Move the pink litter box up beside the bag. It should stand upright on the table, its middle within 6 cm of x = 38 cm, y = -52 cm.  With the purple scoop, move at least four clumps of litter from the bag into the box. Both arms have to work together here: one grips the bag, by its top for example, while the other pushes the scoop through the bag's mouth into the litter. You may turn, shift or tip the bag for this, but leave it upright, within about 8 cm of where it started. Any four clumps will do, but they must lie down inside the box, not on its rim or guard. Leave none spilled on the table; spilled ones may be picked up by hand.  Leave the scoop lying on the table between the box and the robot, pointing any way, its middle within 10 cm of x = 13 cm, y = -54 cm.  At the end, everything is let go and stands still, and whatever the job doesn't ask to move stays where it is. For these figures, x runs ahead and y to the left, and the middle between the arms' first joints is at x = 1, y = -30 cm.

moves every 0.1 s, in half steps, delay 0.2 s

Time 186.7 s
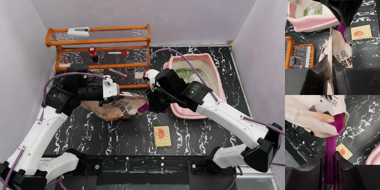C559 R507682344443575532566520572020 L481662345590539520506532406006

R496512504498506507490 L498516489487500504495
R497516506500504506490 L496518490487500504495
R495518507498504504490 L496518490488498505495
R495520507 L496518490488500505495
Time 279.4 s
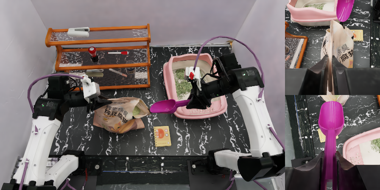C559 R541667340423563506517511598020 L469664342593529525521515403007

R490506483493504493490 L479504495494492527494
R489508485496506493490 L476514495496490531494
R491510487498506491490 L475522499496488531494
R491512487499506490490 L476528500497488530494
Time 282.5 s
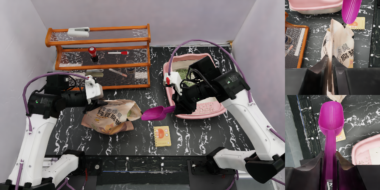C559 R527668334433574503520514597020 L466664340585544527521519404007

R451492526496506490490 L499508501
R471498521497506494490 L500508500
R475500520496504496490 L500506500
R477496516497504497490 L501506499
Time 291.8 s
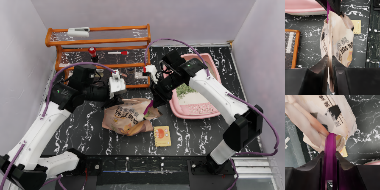C559 R510683348433573488523537590020 L481667342582554519516511402007

R486488499500496508490 L478544496486486518494
R489490497498498507490 L482538498489488515494
R492492497 L487528501494492511494
R495494494 L491524502495496510494
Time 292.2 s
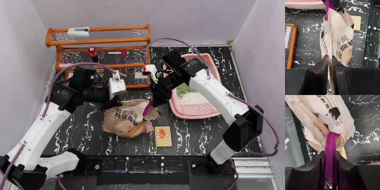C559 R509682348431571488521536591021 L479670342579557520519507402007

R497496494 L494522503495496510494
R497496494 L494522503494498508494
R497496494 L493522504495498507494
R497496494 L493520504495498507494
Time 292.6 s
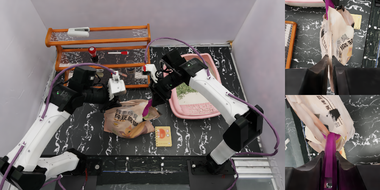C559 R508682348430570488520536591020 L479670341579558521521507402007

R497496494 L494520503495498507494
R513508491499502490490 L490522504495496507494
R529520487499504482490 L486522505498496507494
R548524478504508472490 L477520505501492504494
R567530469506512462490 L470516506506490500494
R581512461516512458490 L463520504504490499494
R591502458523512454490 L460524501501490499494
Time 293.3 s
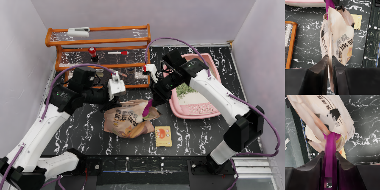C559 R509681348430570489520535592020 L479670341579557522521508403007

R606506465525518447490 L459526502499488501494
R616512470521524443490 L459530502497488506494
R603530479511524444490 L464530503495488510494
R607530481512532448490 L467534503492490512494
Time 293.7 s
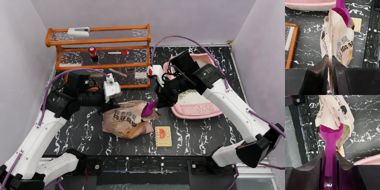C559 R513670341428570501519519596020 L477670340582552524522509403007

R613528481515538454490 L467540500489490515494
R608538488512538457490 L467540500489490515494
R618542482513544461490 L467540500489490515534
R620552483513548464490 L467540500489490515534
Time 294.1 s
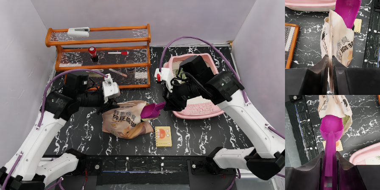C559 R520662335429569512523507597020 L477670340583551524523509403007

R605566494506546462490 L469538499489490515530
R592560506504542469490 L480516499499494501500
R577556519498540474490 L494498503506500489500
R574558528497540479490 L500488503510504478500
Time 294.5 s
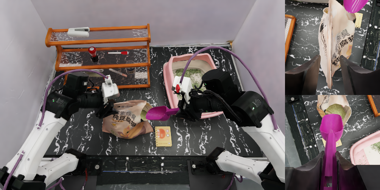C559 R529657326426562525530498595020 L473675340579556524526504404040

R571556530494540481490 L511474503516508470500
R572558529492540480490 L517464504522510461500
R568562530490538477490 L520460504522512459500
R565568530487536474490 L520458504520512460500
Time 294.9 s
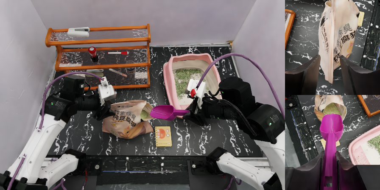C559 R535654324423555534537495593020 L471678340581553526529502404041

R556576535484532471490 L520456504517512465500
R548576535482530468490 L517458501516512461500
R544576533483526467490 L513462499518510457500
R541574533483526467490 L507468496518508451500
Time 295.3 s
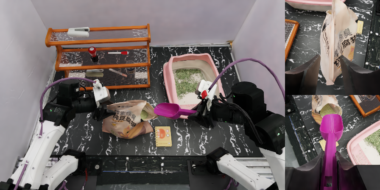C559 R539653323423550540543495590020 L471677340587540528528504404041

R542574535483526467490 L506466495518508448500
R542574535482526465490 L509462495518510448500
R541568533483526467490 L507460496519512450500
R540556529489524470490 L510454493520512463500
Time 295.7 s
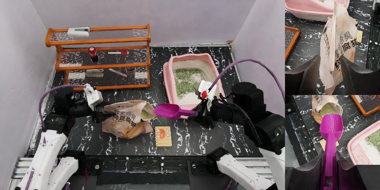C559 R539655323423551539543496590020 L470679340593522531532502405041

R538542524494522476490 L507450493520512477500
R536522516501520480490 L508446490520510487500
R529508514505516487490 L506456492516508494500
R519502512506512492490 L505470493510506496500
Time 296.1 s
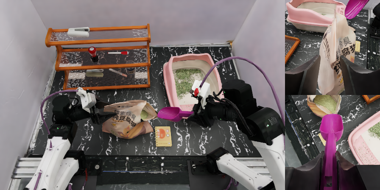C559 R541662326430561537547499588020 L471678340595505530530500405041

R512498510506508495490 L503480494506504497500
R508494509506506497490 L502480496506504497500
R504494504 L502482496506504497500
R500494503 L501486499
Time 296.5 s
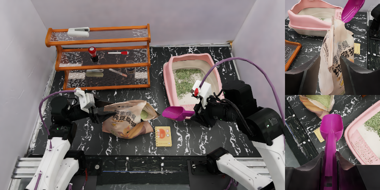C559 R544663327435564541551496586020 L471675340596502529528503404041

R497494500 L500490500
R497494500 L499494501
R497494500
R496494501
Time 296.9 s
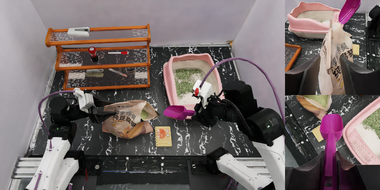C559 R545663327437564543552495585020 L471674339596501527527505404041

R496494501
R496494501
R497494500
R497494500
R497496500
R497498500
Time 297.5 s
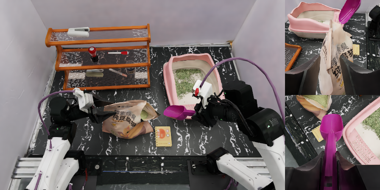C559 R545663327437564543552495585020 L471674339596501527527505404041

hold
hold
hold
hold
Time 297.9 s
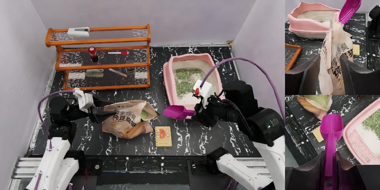C559 R545663327436564543552495585020 L471673339596500527527505404041

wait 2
L506502503499498501500
L510502508
L517502506497498503500
L521502505498500504500
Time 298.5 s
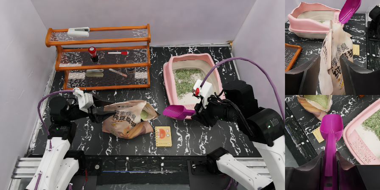C559 R544662327436563543552495585020 L471673339596501527527505404041

R499496499 L517502501500500503460
R500488497 L510502502501500501460
R500480500 L506484503511500501473
R500476500 L506464503524500500495
